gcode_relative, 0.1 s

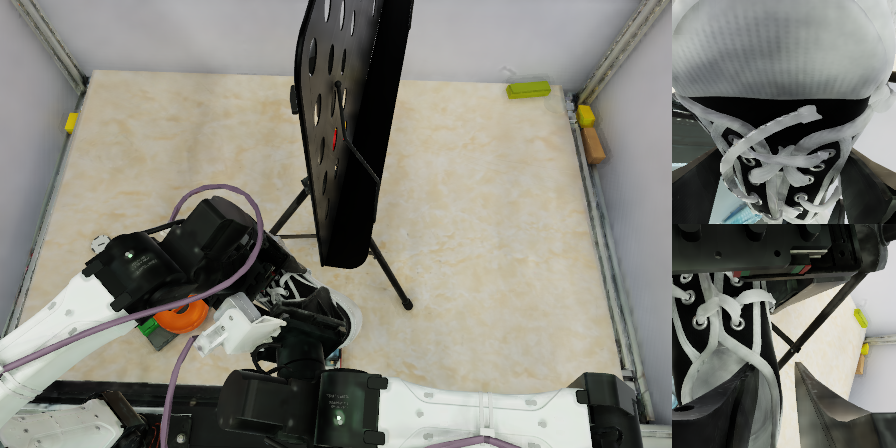R 176 -1 237, 91 18 -37, 41 -55 73, 26. L 206 55 201, 31 -38 -87, 67 -56 48, 80. Camera -7 -29 884, 42 0 -91, 3 -100 1

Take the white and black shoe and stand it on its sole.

T1 G91 G1 X-5.7 Y-0.1 Z3.7 A2.6 B-0.2 C0.1 S28.7
T2 G91 G1 X0.3 Y0.4 Z-0.5 A0.0 B0.0 C0.0 S40.0
